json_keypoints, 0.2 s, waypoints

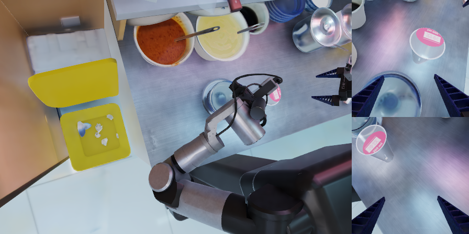R 243 -356 140, 28 51 -81, 73 -66 -17, 103. L 274 -36 140, 21 -70 -68, -89 -42 15, 97. Camera 278 495 887, -1 -30 -96, -25 -92 29
{"right": {"points": [210.2, -416.9, 237.8, 198.4, -315.0, 150.3, 288.5, -396.0, 130.0]}, "left": {"points": [248.7, 47.8, 221.6, 222.2, -60.9, 149.0, 326.5, -11.9, 131.3]}}

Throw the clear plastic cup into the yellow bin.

{"right": {"points": [210.3, -416.9, 237.8, 198.2, -314.9, 150.4, 288.7, -396.3, 130.0]}, "left": {"points": [238.0, 31.1, 216.8, 207.0, -76.4, 143.8, 316.5, -35.5, 131.7]}}
